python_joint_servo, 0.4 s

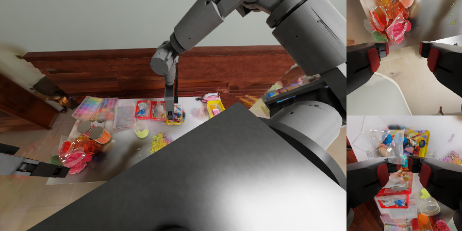R joints 21 94 117 76 144 -43 -16, 493 -237 56, 0 0 -100, -85 53 0, 34. L joints -158 -65 139 -111 -80 127 -33, 447 373 216, -1 2 -100, -71 -70 -1, 106. Torso joints 516. Base. Head -32 58. Camera 131 -31 726, 44 -28 -85, -53 -85 0
right.servo_j([0.371, 1.644, 2.033, 1.327, 2.518, -0.747, -0.287])
right.gripper.move(0.034)
left.servo_j([-2.753, -1.139, 2.418, -1.942, -1.393, 2.216, -0.579])
left.gripper.move(0.106)
torso.move(0.516)
base.move(0.000, 0.000, 0.000)
head.move(-0.557, 1.013)

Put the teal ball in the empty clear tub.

right.gripper.move(0.038)
head.move(-0.557, 1.011)
